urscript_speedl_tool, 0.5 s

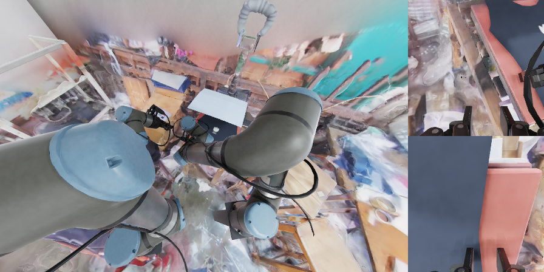R -35 727 506, 4 92 40, -94 -10 33, 28. L -194 626 496, 47 77 44, 76 -11 -64, 34. Camera 747, 6 83 56, 100 -7 0

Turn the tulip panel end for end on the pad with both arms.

speedl(in_tool([-0.001, 0.002, -0.001, 0.00, 0.00, 0.00]), a=5) # right
rq_move(173) # right
speedl(in_tool([0.000, 0.000, 0.000, 0.00, 0.00, 0.00]), a=5) # left
rq_move(156) # left
